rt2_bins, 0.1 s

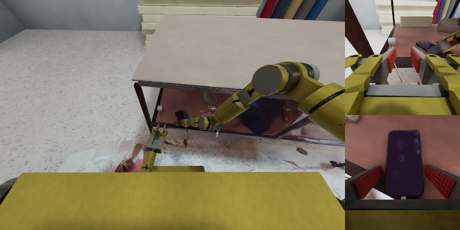R 527 -84 8, 54 18 -82, 31 -95 0, 83. L 453 71 62, 94 -17 -31, -17 -99 1, 32. Base. Camera 61 -1 770, 56 0 -83, 0 -100 0

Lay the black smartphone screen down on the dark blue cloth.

0 128 127 126 129 129 126 0 128 128 128 128 128 128 153 128 128 128
